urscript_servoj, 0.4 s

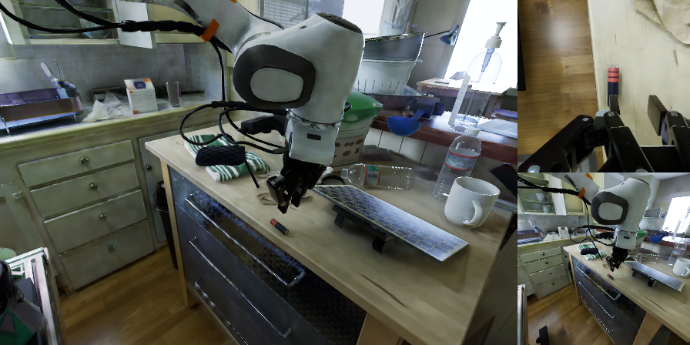R joints -3 12 -25 -116 20 122 53, 529 -221 70, 5 21 -98, 100 -6 4, 34. Camera 169 -529 389, 59 66 -46, 76 -65 2
servoj([-0.0542, 0.2087, -0.4418, -2.0170, 0.3559, 2.1282, 0.9309])
rq_move(158)

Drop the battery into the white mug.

servoj([-0.0576, 0.2122, -0.4513, -2.0277, 0.3415, 2.1020, 0.9310])
rq_move(156)
